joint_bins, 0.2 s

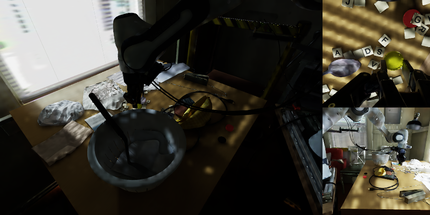R joints 3 50 -8 -80 6 129 0, 725 -40 66, -1 -1 -100, 10 99 -1, 29. Camera 474 476 520, 20 -74 -65, -96 -26 0

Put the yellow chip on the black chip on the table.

135 96 124 75 127 150 140 0
